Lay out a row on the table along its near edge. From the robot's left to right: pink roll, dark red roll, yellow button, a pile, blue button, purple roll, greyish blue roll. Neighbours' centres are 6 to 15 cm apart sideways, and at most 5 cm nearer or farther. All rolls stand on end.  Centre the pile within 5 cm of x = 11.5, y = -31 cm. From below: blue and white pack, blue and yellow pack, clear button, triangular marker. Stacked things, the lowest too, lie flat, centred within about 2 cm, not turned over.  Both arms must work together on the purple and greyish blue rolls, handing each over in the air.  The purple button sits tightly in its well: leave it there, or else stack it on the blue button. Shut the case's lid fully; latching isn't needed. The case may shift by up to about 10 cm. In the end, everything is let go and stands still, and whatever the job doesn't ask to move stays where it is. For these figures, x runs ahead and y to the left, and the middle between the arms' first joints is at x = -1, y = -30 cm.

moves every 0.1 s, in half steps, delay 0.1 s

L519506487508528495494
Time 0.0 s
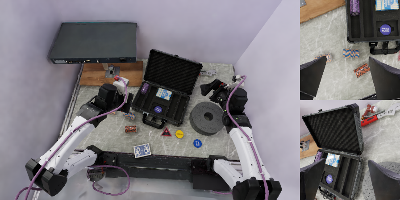C563 R578676358489532594587549494087 L470686345532565569591499458087

L538514475517554493494
L549530454525580488490
L552526446535594481494
L550526442538600477490
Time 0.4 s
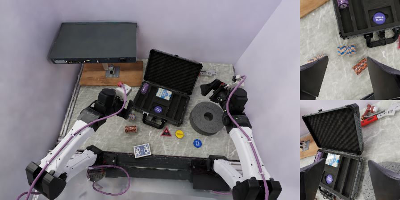C563 R578676358489532594587549494087 L473695338550563559577498436076

L549528438538602475494
L549534438538602473490
L545540438538600471494
L540546445534592471490
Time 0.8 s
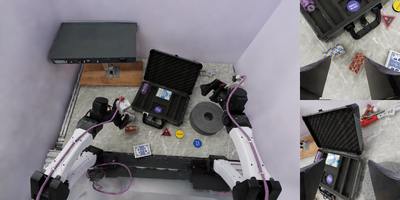C563 R578676358489532594587549494087 L476706328576553537544499410065

L537550453530584472494
L527558464516560479495
L516568471505538486500
L511540481505522488500
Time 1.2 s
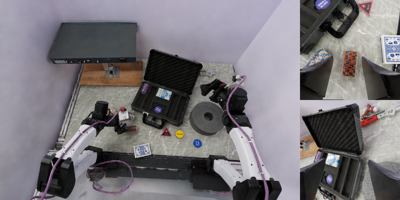C563 R578676358489532594587549494087 L479719320587547513516497401059

L510506495509514489500
L510484505511510489500
L508482505509508489500
L508482503507506489500
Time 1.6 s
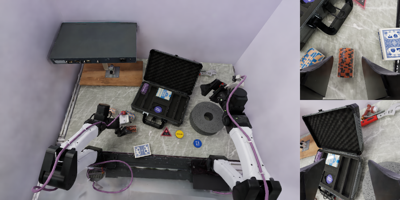C563 R578676358489532594587549494087 L479722320588546511513499401059

L508484501505506490500
L506486502503504492500
L504490502502502494500
L502494502
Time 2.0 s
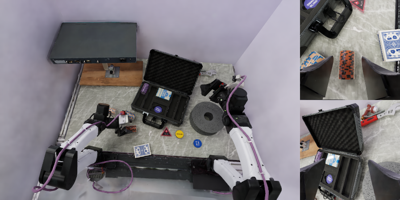C563 R578676358489532594587549494087 L480720320590542510510500401059

hold
hold
hold
hold
